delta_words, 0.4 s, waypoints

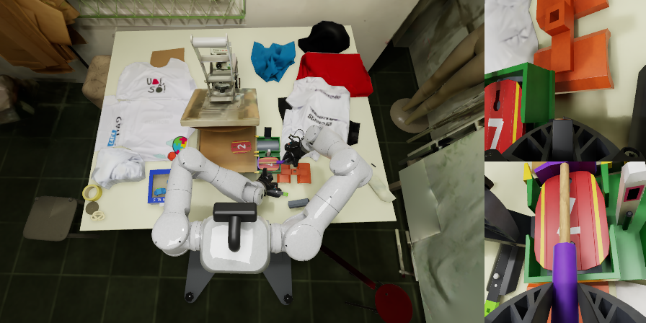R 212 1208 402, -51 84 -19, 4 24 97, 19. L 137 1249 329, 44 74 51, 0 57 -82, 10. Camera 1343, -1 95 32, 100 1 0

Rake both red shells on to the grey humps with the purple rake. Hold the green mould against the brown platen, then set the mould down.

R right 6 away 1 tipaway 0 close 19 L left 3 down 2 near 2 tipaway 0 close 10
